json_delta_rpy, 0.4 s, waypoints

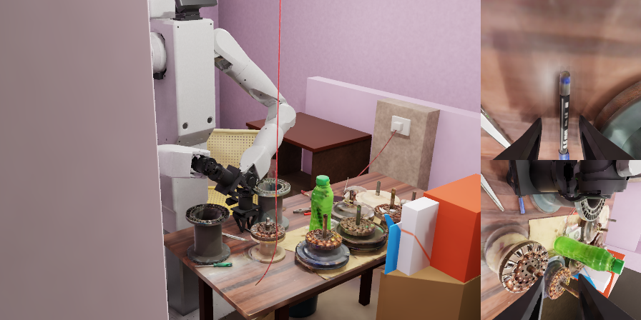R 439 -49 244, 5 76 -65, 5 65 76, 35. L 337 64 14, 1 0 -100, 6 100 0, 39. Camera 1662 -1196 970, -69 64 -34, 68 73 0

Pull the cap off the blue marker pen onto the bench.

{"right": {"position": {"x": -0.1, "y": 0.1, "z": -0.2}, "rotation": {"roll": 0.1, "pitch": 0.0, "yaw": -0.1}, "grip": 0.40}, "left": {"position": {"x": -13.5, "y": 0.5, "z": -0.7}, "rotation": {"roll": -0.8, "pitch": 0.3, "yaw": 0.0}, "grip": 0.44}}
